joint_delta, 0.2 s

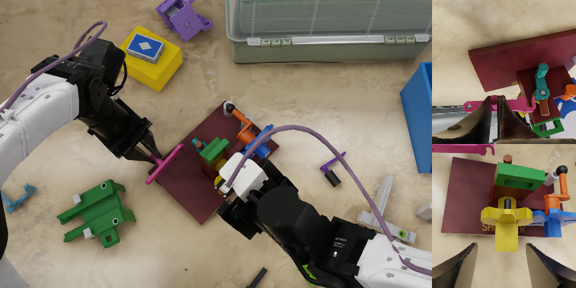R joints 57 76 27 19 17 -6, 223 -36 90, 67 55 -50, 71 -67 22, 61. L joints -17 105 73 -52 19 -63, 292 127 79, -3 -33 -94, 70 -68 22, 10. Camera 1 1 849, 38 1 -93, 0 -100 -1

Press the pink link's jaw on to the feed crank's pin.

R479532484563485485501 L500500500500500500490
